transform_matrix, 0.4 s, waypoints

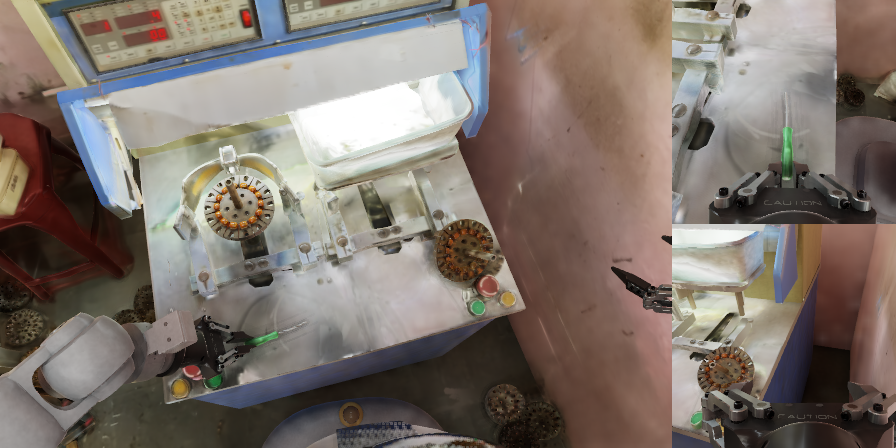R 298 -436 189, 75 33 -57, 38 -92 -3, 101. L 263 163 27, 12 -52 -84, -97 -24 0, 13. Camera 120 35 845, 39 -5 -92, -12 -99 0
right matrix: 0.537 0.379 0.753 0.298 0.195 -0.925 0.327 -0.436 0.821 -0.029 -0.571 0.189; gripper: 0.101
left matrix: 0.202 -0.972 0.123 0.263 -0.820 -0.236 -0.521 0.163 0.535 0.004 -0.845 0.027; gripper: 0.013

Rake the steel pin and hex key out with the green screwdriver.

left matrix: 0.396 -0.906 0.152 0.296 -0.776 -0.418 -0.473 0.078 0.491 0.069 -0.868 0.034; gripper: 0.000
